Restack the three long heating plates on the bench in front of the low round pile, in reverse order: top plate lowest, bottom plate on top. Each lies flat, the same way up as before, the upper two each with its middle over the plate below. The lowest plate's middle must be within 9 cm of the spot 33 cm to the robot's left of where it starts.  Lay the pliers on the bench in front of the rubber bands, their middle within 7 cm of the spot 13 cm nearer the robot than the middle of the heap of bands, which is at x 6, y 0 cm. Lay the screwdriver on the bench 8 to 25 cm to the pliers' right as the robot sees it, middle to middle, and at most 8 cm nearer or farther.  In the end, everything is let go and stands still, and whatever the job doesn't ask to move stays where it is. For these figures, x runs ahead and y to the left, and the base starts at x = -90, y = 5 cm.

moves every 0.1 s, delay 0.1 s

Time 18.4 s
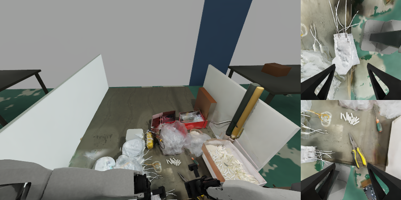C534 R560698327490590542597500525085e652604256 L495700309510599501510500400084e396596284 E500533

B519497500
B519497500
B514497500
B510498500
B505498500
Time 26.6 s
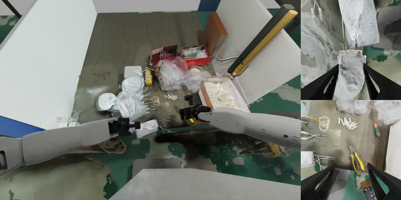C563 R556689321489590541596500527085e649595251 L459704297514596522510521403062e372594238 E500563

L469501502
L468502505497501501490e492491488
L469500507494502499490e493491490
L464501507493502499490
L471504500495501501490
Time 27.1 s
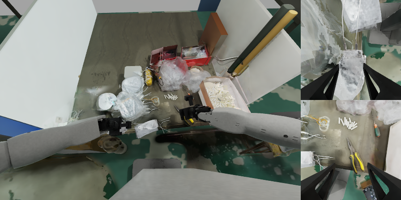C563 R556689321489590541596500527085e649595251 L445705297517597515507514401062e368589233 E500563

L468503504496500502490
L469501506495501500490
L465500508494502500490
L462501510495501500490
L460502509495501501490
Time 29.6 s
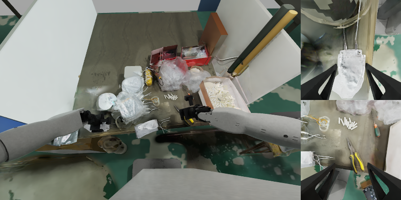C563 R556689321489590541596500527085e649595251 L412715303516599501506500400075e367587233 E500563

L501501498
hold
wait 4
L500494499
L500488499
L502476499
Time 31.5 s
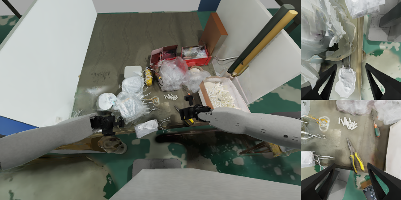C563 R556689321489590541596500527085e649595251 L437704298516598513507512401075e366586230 E500563

L536501488505498501500
L531502486
L532499490501499499500
L532498494502498500500
L536499493503498500500
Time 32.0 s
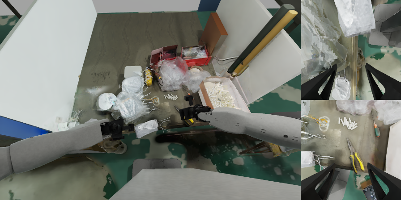C563 R556689321489590541596500527085e649595251 L451705294514597519510518402075e369593230 E500563

L530498496
L533499493
L533499496499498500500
L537498497
L531498497
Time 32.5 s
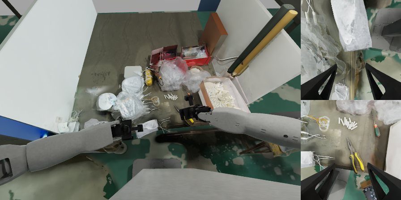C563 R556689321489590541596500527085e649595251 L465705293513597522512521403075e375601233 E500563

L531497501500498499500
L532496504500497500500
L537497504500497501500
L531497501
L529494507496498498500
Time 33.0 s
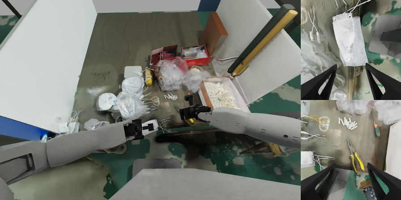C563 R556689321489590541596500527085e649595251 L481704294513597523515521403075e384609238 E500563

L527492514491497498500
L528488528490496499500e522473572
L528483536494497499500e523476566
L532484533492497499500e526480560
L528487528491498499500e525483551
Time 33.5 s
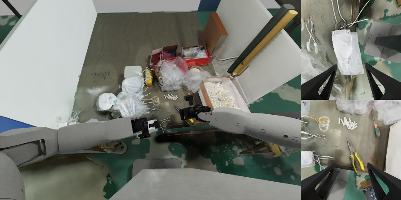C563 R556689321489590541596500527085e649595251 L490704296515598513519510402075e389607252 E500563

L523489527492498499500e523487540
L517489526495498499500e517491527
L510492517
L504499507
L501506499
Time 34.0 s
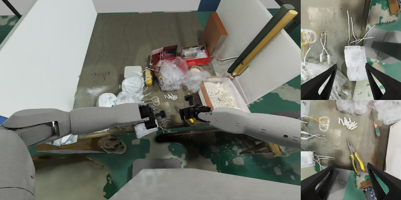C563 R556689321489590541596500527085e649595251 L499700307517598506522503402075e397603266 E500563

L500508498498500501500
L502507500
L503505501
L502503501
Le501504495
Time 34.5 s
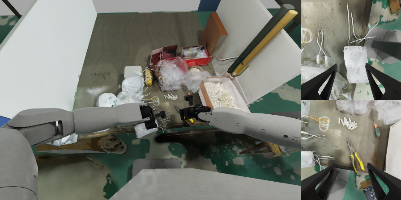C563 R556689321489590541596500527085e649595251 L499704307515599505522501402075e399605267 E500563

Le500503495
L499500497
L498500497
L498499499
hold
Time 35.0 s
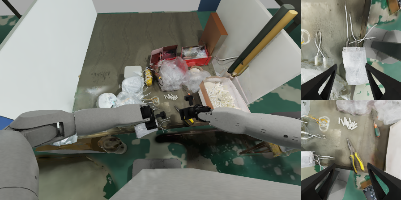C563 R556689321489590541596500527085e649595251 L499705306516599504522500402075e399606266 E500563

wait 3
L499504499
L499510499500499500500
L498517498
L498521495499499500500
L500517495
L501513497e504510492
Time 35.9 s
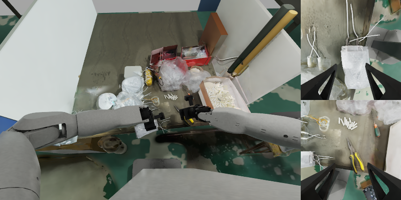C563 R556689321489590541596500527085e649595251 L497711305515599503523499403075e400608265 E500563

L502510500e504509492
L502511497
L502507495499500499492
L503501498500500499492
L502499499500500500485
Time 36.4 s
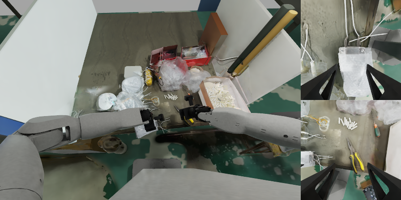C563 R556689321489590541596500527085e649595251 L497715306515599504524500403070e402611262 E500563

L501499499500500500485
L501499499500500500485
L502499499500500500485
L501499499500500500492
L501499498500500499492
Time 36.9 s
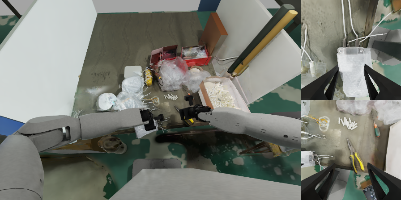C563 R556689321489590541596500527085e649595251 L497716305515599504524500403061e402611262 E500563

L501494499500500500492
L500490499
L500481501
L499475502
L497476504
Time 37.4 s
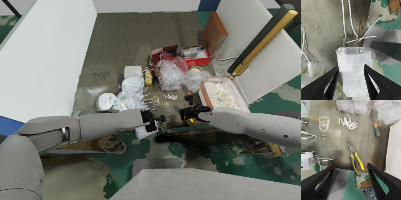C563 R556689321489590541596500527085e649595251 L499713302516599502523498403061e402611262 E500563

L496477508
L497485507
L498491504
L498496503
L497497502
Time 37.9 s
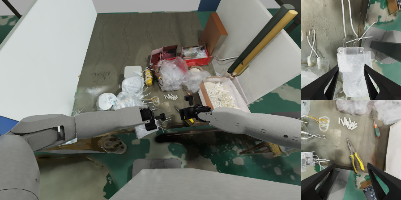C563 R556689321489590541596500527085e649595251 L499707303516599503523499403061e399609263 E500563

L498497503
L498496504
L498496503
L499497502
L500498501
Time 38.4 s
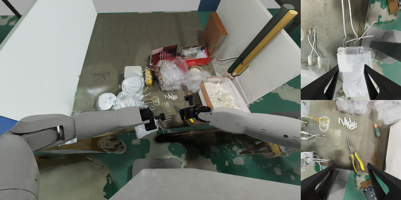C563 R556689321489590541596500527085e649595251 L499707303516599503523499403061e399608263 E500563

hold
L500498501
hold
L493498497502501500490
L485498493503501500490
L472499488506502501490
L463500485508502502490
L470500486505501502490
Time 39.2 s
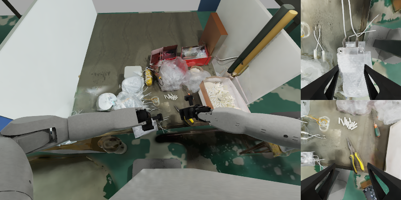C563 R556689321489590541596500527085e649595251 L492704304515598511522507403061e394606259 E500563

L470501483504501501490
L468500486507503501490e475493471
L466497485509503501490e473491466
L470500490506501502490
L469504485
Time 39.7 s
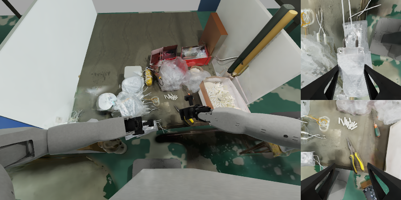C563 R556689321489590541596500527085e649595251 L477704299512597523518521404061e382602248 E500563

L468501489500502500490
L464498492500503499490
L468497499e483488478
L467498504501501501490e486491478
L465500506
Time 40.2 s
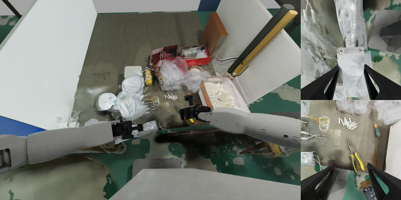C563 R556689321489590541596500527085e649595251 L462704295513597522515520403061e373595240 E500563

L462506493498502500490
L467505494
L466502502498501501490
L466501506495502500490e491489488
L463499510494502500490e492489489
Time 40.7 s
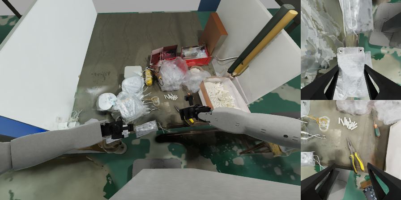C563 R556689321489590541596500527085e649595251 L448706294514597518512516402061e368589234 E500563

L470500507
L467506498495501501490
L467504501493502499490
L462503505493502499490
L469499511
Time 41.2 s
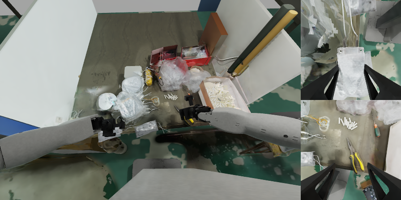C563 R556689321489590541596500527085e649595251 L435708295516598507510505401061e366586231 E500563

L469499510498501501490
L470501505495502499490
L475501504496501500490
L477500505498500501490
L479500503
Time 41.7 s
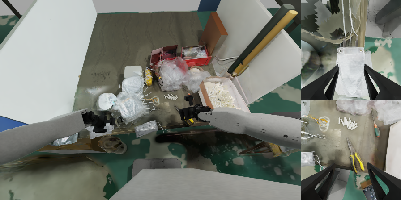C563 R556689321489590541596500527085e649595251 L420708299516599502509500400061e365583231 E500563

L479504503e499500495
L478506503e500502495
L485505501
L491510493
L494511494
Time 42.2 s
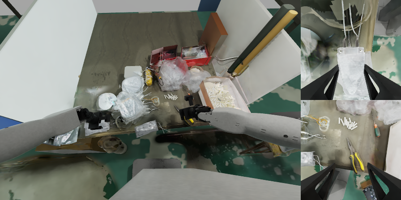C563 R556689321489590541596500527085e649595251 L412709304516599503509502400061e364583231 E500563

L496508496
L497507498
L501508497
L502509498
L502507498
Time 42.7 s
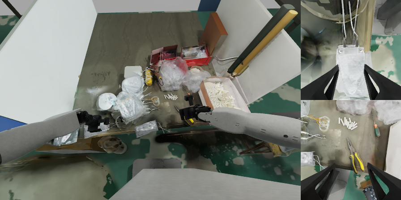C563 R556689321489590541596500527085e649595251 L410713301516599501509499400061e365584231 E500563

L501506498
L501507497
L501508497
L502506497499501499516
L502503497499501499516
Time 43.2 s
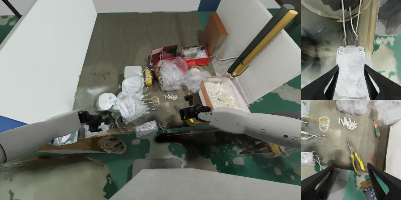C563 R556689321489590541596500527085e649595251 L410716302516599501509500400062e366586232 E500563

L501501498499500500513
L501501497
L501501497
L501500497
hold
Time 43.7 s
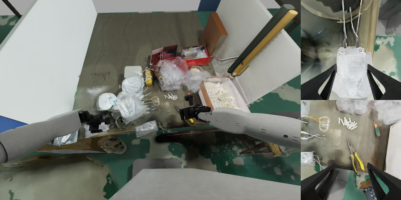C563 R556689321489590541596500527085e649595251 L410716302516599501509500400075e366586232 E500563

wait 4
L500494500
L500489500
L502477500
L502469498
L512472497503499501500
L524480496505498501500
